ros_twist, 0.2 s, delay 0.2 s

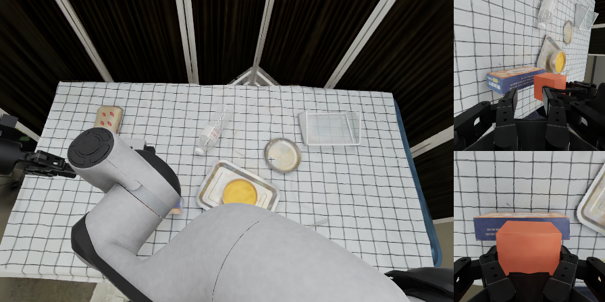R 366 218 176, 0 2 -100, 1 -100 -2, 64. L 407 390 240, 1 -73 -68, 2 -68 73, 35. Camera 226 23 843, 39 -3 -92, 3 -100 4

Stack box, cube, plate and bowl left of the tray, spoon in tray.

right_twist: {linear: {x: -0.003, y: 0.009, z: -0.024}, angular: {x: 0.00, y: 0.00, z: 0.00}}
right_gripper: {position: 0.024}
left_twist: {linear: {x: 0.000, y: 0.000, z: 0.000}, angular: {x: 0.00, y: 0.00, z: 0.00}}
left_gripper: {position: 0.035}
